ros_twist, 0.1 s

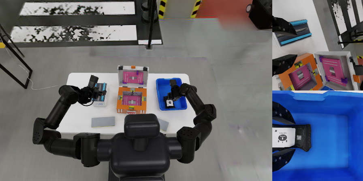R 489 -310 34, 17 0 -99, 2 -100 1, 69. L 474 254 270, 59 -24 -77, -41 -91 -3, 54. Camera -129 30 1339, 49 -3 -87, -3 -100 2

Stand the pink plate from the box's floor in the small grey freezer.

right_twist: {linear: {x: 0.006, y: 0.007, z: 0.209}, angular: {x: 0.01, y: -0.02, z: 0.01}}
right_gripper: {position: 0.070}
left_twist: {linear: {x: 0.000, y: 0.000, z: 0.000}, angular: {x: 0.00, y: 0.00, z: 0.00}}
left_gripper: {position: 0.054}
